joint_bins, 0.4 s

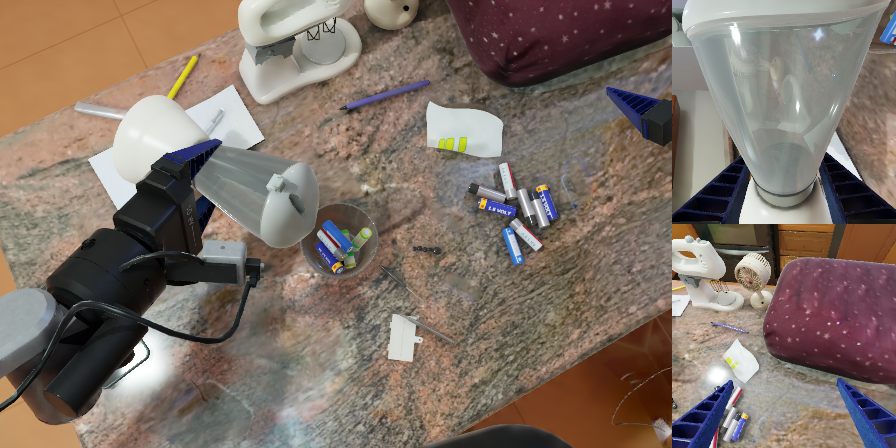R joints 6 -71 -33 -109 -93 63 -106, 434 -412 218, 74 31 -60, 38 -92 -2, 103. L joints -61 78 -69 -123 14 19 99, 466 68 157, 60 -67 -44, -45 16 -88, 61. Camera 180 7 886, 25 -7 -97, -26 -96 0

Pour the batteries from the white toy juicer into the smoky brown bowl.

128 128 128 128 128 128 128 255 130 143 122 139 159 77 108 49
